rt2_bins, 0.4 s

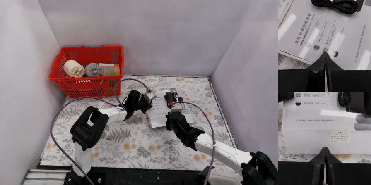R 303 -144 95, 81 13 -57, 15 -99 -1, 0. L 413 -45 81, 46 -79 -39, -87 -50 -2, 0. Camera -86 41 858, 62 -1 -79, 2 -100 2

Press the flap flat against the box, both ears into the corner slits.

0 131 130 106 128 128 128 255 128 128 128 128 128 128 255
